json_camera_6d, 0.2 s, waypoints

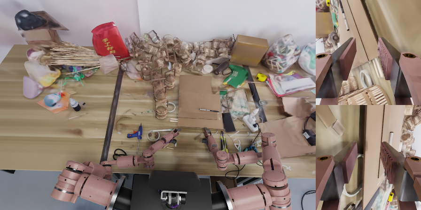R 346 190 1330, -6 -48 88, -4 -88 -48, 31. L 143 188 1286, 61 -26 75, -32 78 54, 29. Camera 1267, -1 -55 -84
{"right": {"position": [0.346, 0.190, 1.330], "rotation": [-0.998, 0.060, -0.034, -0.037, -0.878, -0.477], "gripper": 0.031}, "left": {"position": [0.143, 0.188, 1.286], "rotation": [0.720, 0.573, -0.392, -0.325, 0.777, 0.540], "gripper": 0.029}}

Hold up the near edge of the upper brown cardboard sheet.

{"right": {"position": [0.346, 0.190, 1.330], "rotation": [-0.998, 0.060, -0.034, -0.037, -0.878, -0.477], "gripper": 0.030}, "left": {"position": [0.183, 0.181, 1.317], "rotation": [0.719, 0.578, -0.386, -0.317, 0.767, 0.558], "gripper": 0.030}}
